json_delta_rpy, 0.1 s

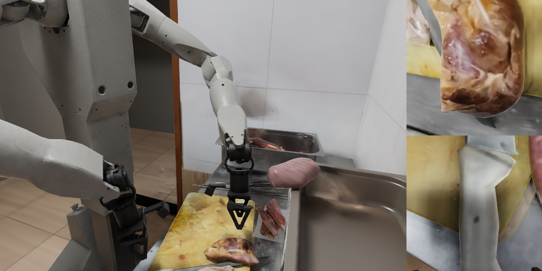R 411 -204 119, 26 12 -96, 70 -71 10, 60. L 594 25 136, 15 -22 -96, -34 90 -26, 89. Base. Head 7 63. Camera 834 -573 640, -49 80 -34, 85 53 0

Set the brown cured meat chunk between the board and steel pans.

{"right": {"grip": 0.68}, "left": {"position": {"x": 2.0, "y": 1.2, "z": -2.8}, "rotation": {"roll": -0.2, "pitch": 0.0, "yaw": 0.4}, "grip": 1.00}}
